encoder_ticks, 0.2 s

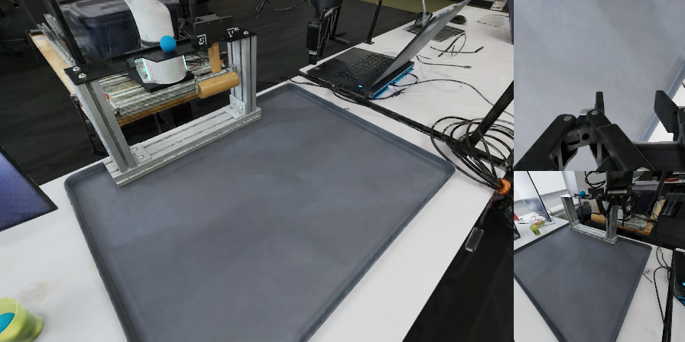R joints 3 7 17 -122 -3 131 1, 531 188 233, -1 1 -100, -35 94 1, 52. Camera 920 -361 487, -52 47 -72, 66 75 1
2081,2128,2236,657,2018,3537,2056,52

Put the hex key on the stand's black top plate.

2107,2186,2250,698,1977,3545,2046,52
